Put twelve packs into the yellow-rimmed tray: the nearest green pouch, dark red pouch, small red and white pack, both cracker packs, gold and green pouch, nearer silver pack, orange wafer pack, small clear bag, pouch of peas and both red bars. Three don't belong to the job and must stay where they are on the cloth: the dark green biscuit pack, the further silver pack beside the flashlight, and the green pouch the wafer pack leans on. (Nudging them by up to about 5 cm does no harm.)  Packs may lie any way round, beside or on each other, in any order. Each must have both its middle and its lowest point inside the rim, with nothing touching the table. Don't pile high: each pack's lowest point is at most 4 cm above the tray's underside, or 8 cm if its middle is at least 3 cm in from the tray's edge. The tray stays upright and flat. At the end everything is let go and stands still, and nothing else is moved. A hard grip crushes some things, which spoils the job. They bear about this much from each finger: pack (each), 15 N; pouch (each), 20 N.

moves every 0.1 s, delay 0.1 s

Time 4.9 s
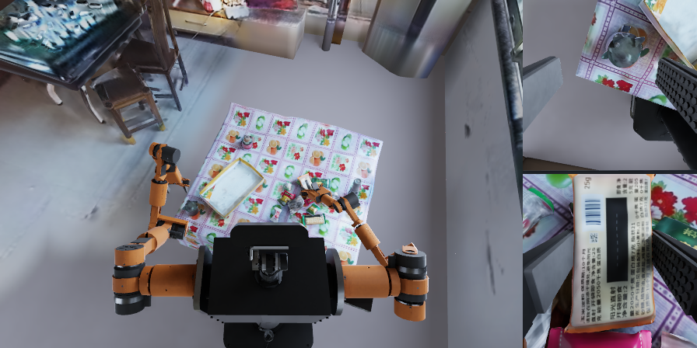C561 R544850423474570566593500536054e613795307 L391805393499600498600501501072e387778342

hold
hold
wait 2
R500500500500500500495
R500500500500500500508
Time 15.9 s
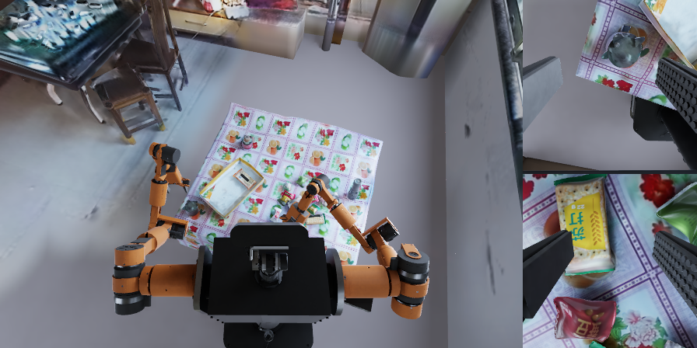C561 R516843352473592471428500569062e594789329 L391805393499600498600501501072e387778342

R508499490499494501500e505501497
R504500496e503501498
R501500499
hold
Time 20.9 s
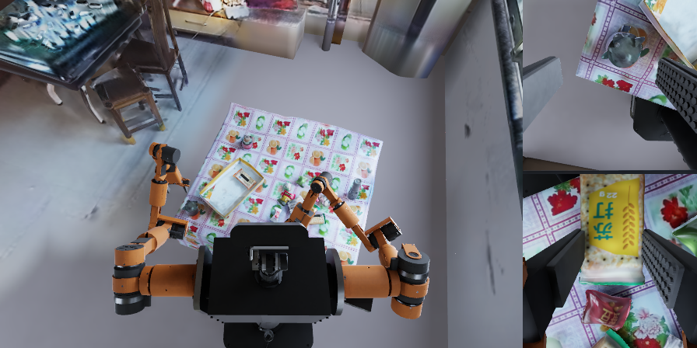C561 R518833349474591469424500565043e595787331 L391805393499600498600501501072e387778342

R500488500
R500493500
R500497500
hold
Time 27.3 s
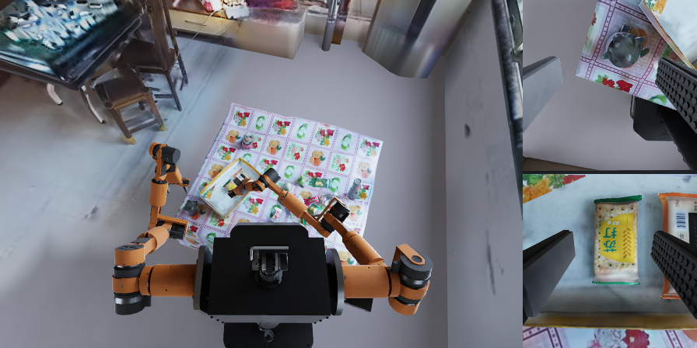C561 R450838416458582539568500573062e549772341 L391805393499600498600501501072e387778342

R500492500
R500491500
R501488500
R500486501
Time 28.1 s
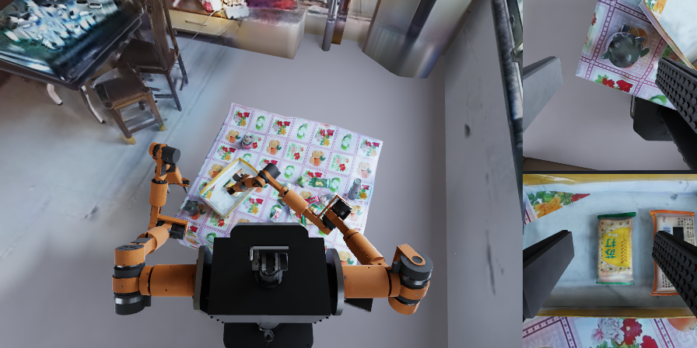C561 R450830416458582539568500573062e550770343 L391805393499600498600501501072e387778342

hold
hold
hold
R504501500e503501500
R513506499498498500500e510505500
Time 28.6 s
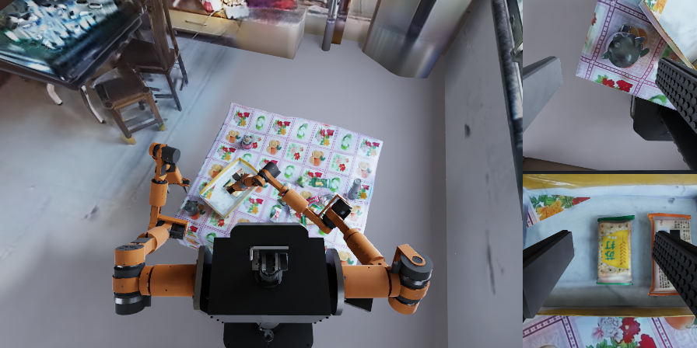C561 R451829417458582540568500573062e552771343 L391805393499600498600501501072e387778342

R526512498496496499500e519509500
R539517496495495498500e529514499
R551520494495493498500e538518497
R561522491494491499500e546521493
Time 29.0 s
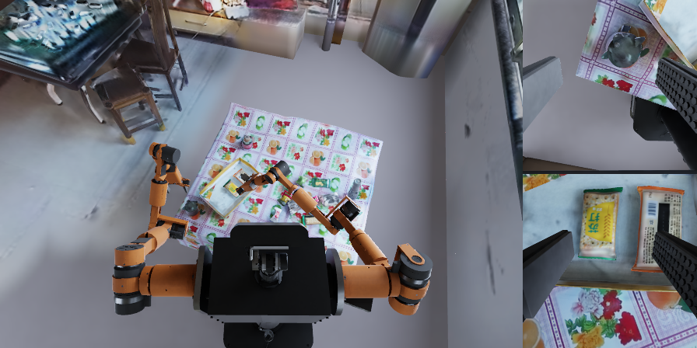C561 R469836415457585529560503580062e565777342 L391805393499600498600501501072e387778342

R570521487494490499500e552521489
R576519482495489499500e558521485
R581516478497487500500e561519480
R583512474498485500500e563516476
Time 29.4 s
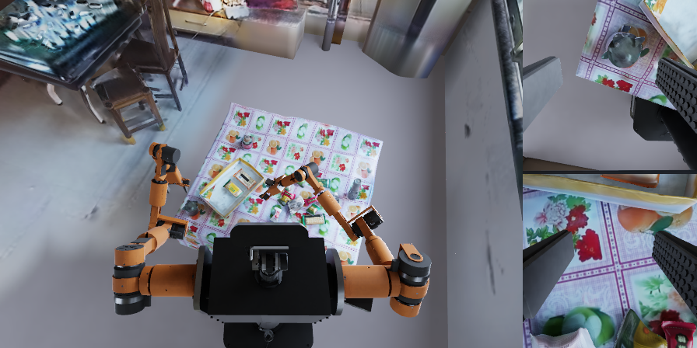C561 R501843406453587515543507590062e588784335 L391805393499600498600501501072e387778342

R584508469499485500500e563512472
R582503466501485501500e562508469
R578499464502484501500e559504468
R572495464502484500500e553499469
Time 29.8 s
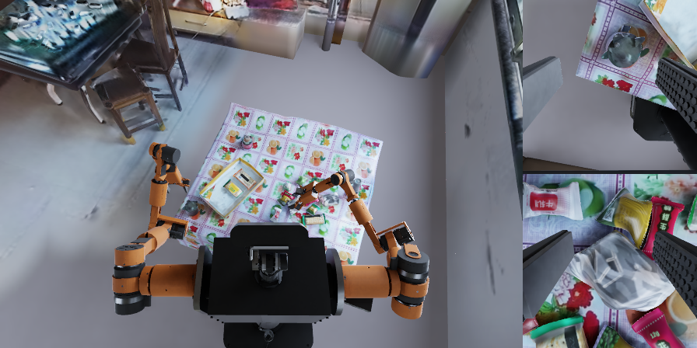C561 R533843392450586505519505598062e612787323 L391805393499600498600501501072e387778342

R565493464503485499500e547496471
R555492467503487499500e541495472
R544492471502489500500e532494477
R532493479502491500500e524495483
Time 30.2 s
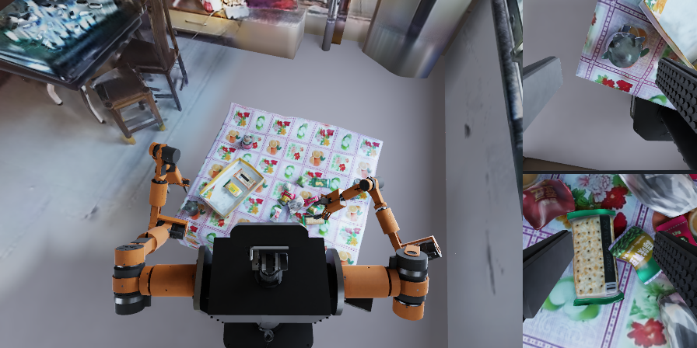C561 R553840380450587500501501600062e626786314 L391805393499600498600501501072e387778342

R518496487501495500500e514496490
R507499495e505499496
hold
hold
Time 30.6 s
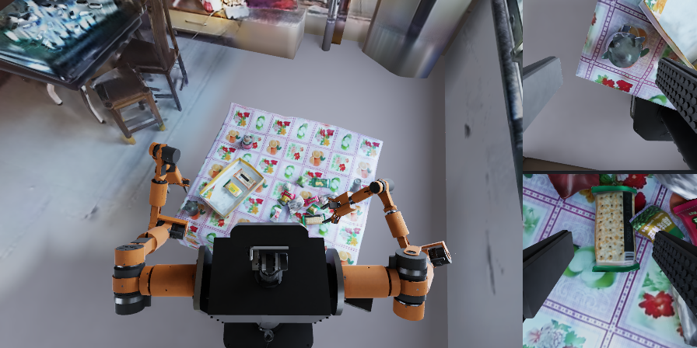C561 R558839377450587498497500600062e631785310 L391805393499600498600501501072e387778342

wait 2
R499510501e498502498
R499530503e494505495
R500535503e494506494
R500519500e497503496
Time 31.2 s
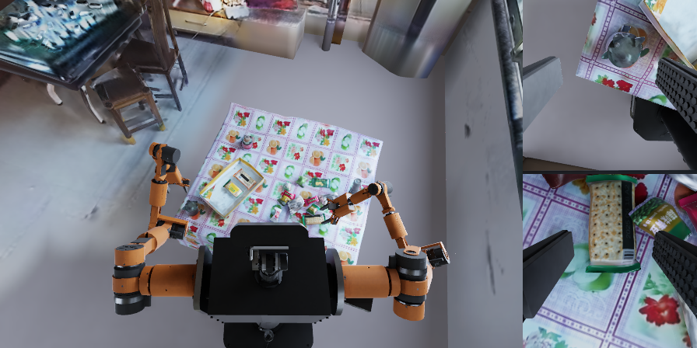C561 R558849378450586498497500600062e630786310 L391805393499600498600501501072e387778342

R500504500
hold
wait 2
R500503500500500499495
R499507500501501499495
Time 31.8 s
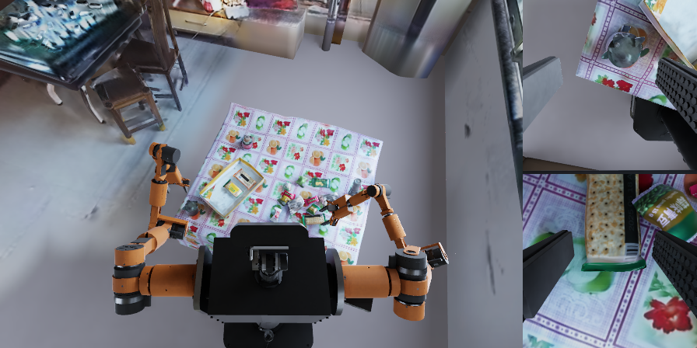C561 R558850378450587498497500600062e629787309 L391805393499600498600501501072e387778342

R499508500501500500495
R500508499500500500495
R500504500500500500495
R500501500500500500495
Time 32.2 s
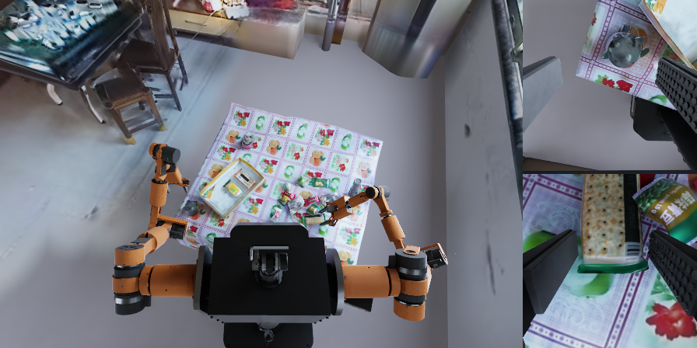C561 R558852378450587499497499600052e629787308 L391805393499600498600501501072e387778342

R500500500500500500495
R500500500500500500495
R500500500500500500495
R500500500500500500495
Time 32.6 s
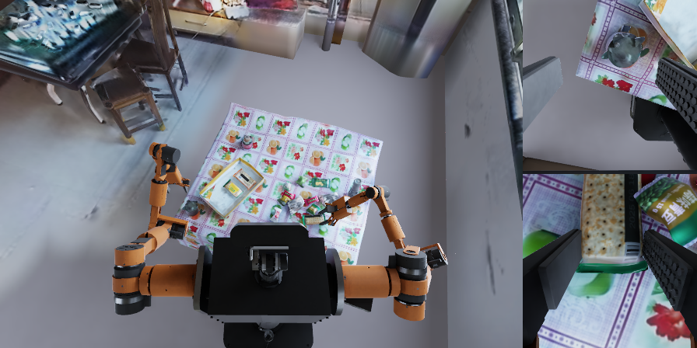C561 R558852378450587499497499600047e629787308 L391805393499600498600501501072e387778342

R500500500500500500495
R500500500500500500495
hold
hold
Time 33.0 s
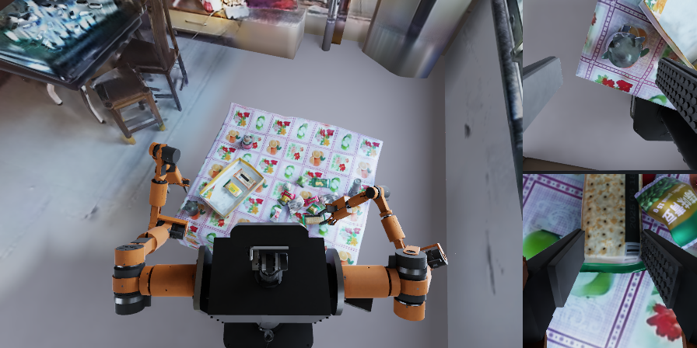C561 R558852378450587499497499600042e629787308 L391805393499600498600501501072e387778342

hold
R500500500500500500495
R500500500500500500495
R500500500500500500495
R500500500500500500508
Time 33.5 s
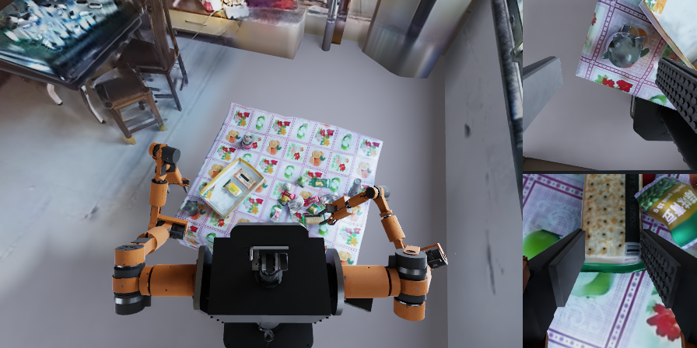C561 R558852378450587499497499600042e629787308 L391805393499600498600501501072e387778342

hold
R500496500
R500492500
R500488500
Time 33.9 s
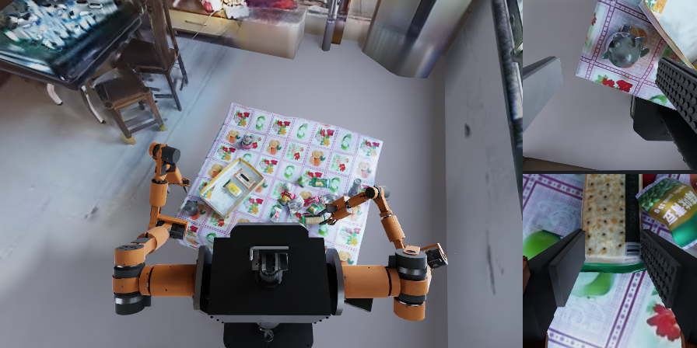C561 R557851377451587499497500600042e629787308 L391805393499600498600501501072e387778342

R500486500
R500485500
R500491500
R500491501
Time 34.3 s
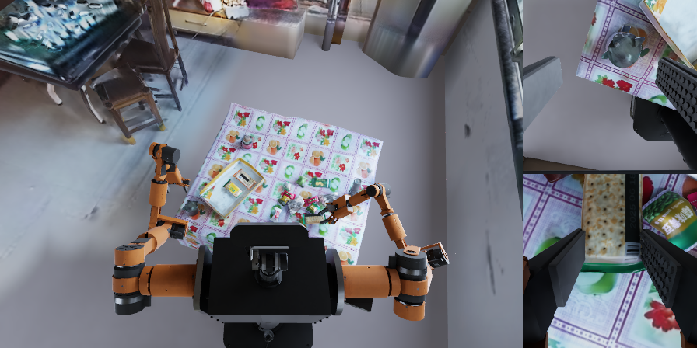C561 R557846377451587499497500600042e630786309 L391805393499600498600501501072e387778342

R500488500
R500486500
R500486500
R500490501
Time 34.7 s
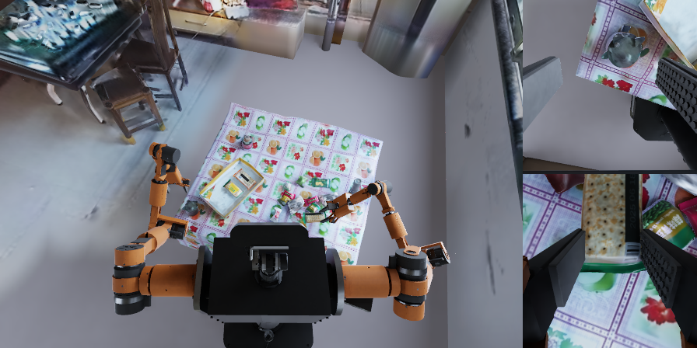C561 R557841377451587499497500600042e631785311 L391805393499600498600501501072e387778342

R500490501
R500487500
R500485500
R500485500
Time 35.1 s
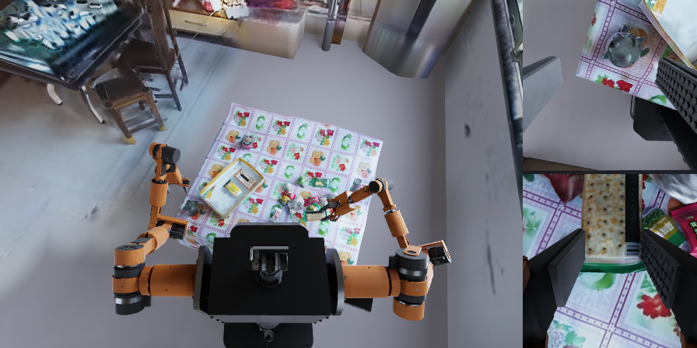C561 R557836377451587499497500600042e631784312 L391805393499600498600501501072e387778342

R501488501
R500488501
R500486500
R500485500
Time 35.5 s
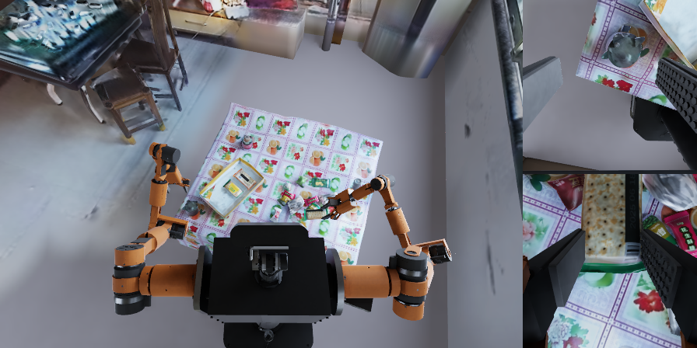C561 R557830377451587499497500600042e632783314 L391805393499600498600501501072e387778342

R500486500
R500490501
R500490501
R500487500
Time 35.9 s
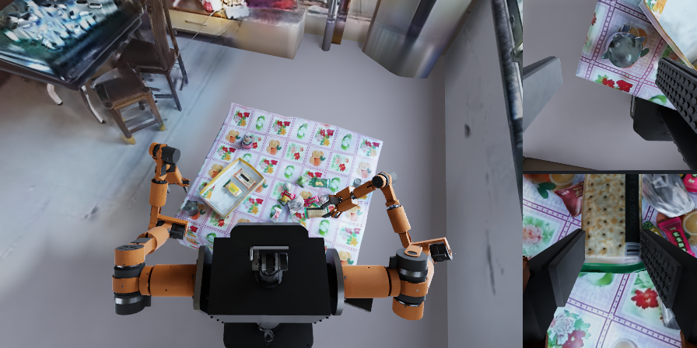C561 R557826377451587499497500600042e632782316 L391805393499600498600501501072e387778342

R500485500
R500491500
R500493500
R500491500
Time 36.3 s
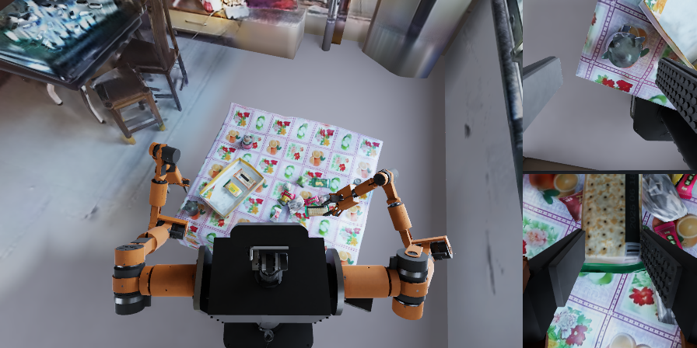C561 R557821377451587499497500600042e632781317 L391805393499600498600501501072e387778342

R500494501
R500498501
hold
hold
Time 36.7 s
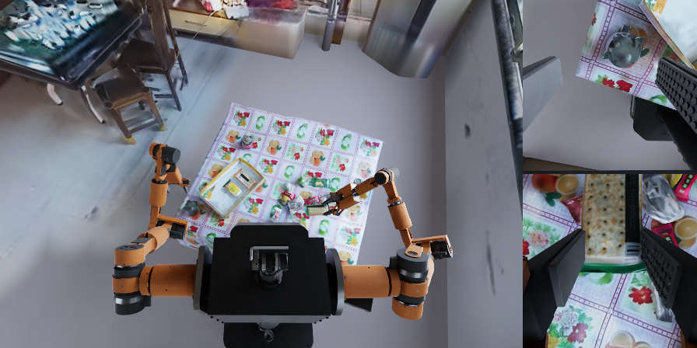C561 R557820377451587499497500600042e631781319 L391805393499600498600501501072e387778342

R496501502499501500500e497501502
R487506508498504500500e490503506
R473511515498508501500e481506510
R459516521497512501500e471508514
R446520525496515500500e462509518
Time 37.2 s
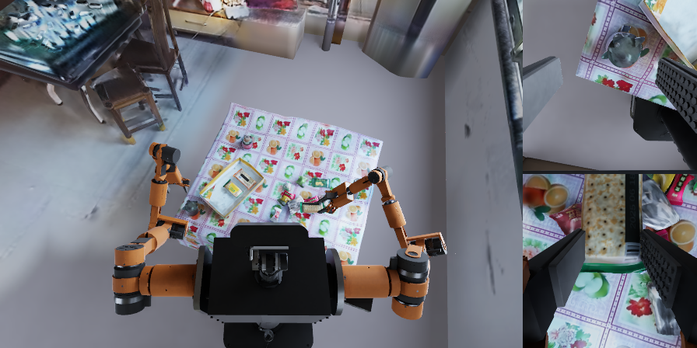C561 R547824383450587501509504600042e624783322 L391805393499600498600501501072e387778342

R435521528496516500500e453508522
R426522528497516500500e447507522
R419521526498517500500e441504521
R414517523499517500500e437501519
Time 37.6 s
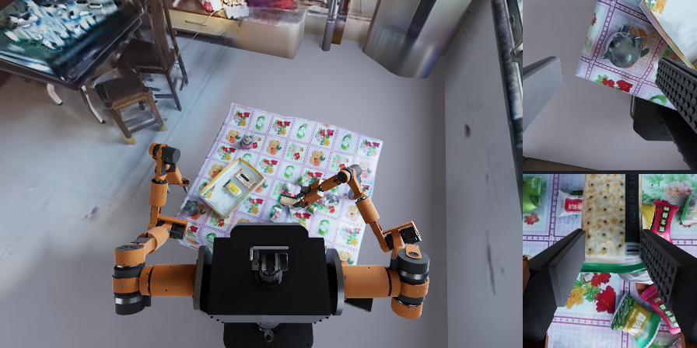C561 R513835396452587511539509592042e600785331 L391805393499600498600501501072e387778342

R411512520501516500500e435497517
R409507516503515500500e434494514
R410500511505513501500e436491510
R414494506507511502500e440488506
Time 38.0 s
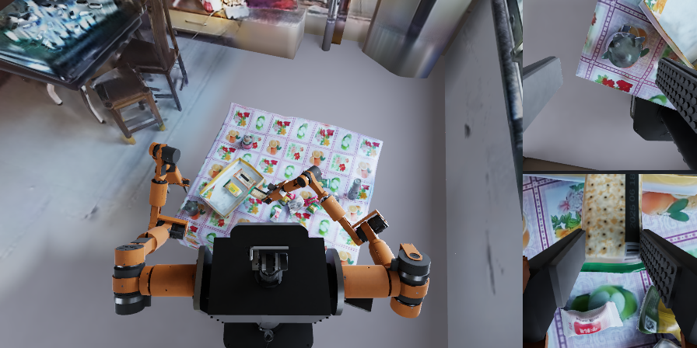C561 R476837403456586526559506580042e574783336 L391805393499600498600501501072e387778342

R419489503508509503500e444487502
R426485500508507504500e450486499
R436483498508505504500e457487498
R448484496507504504500e466489497
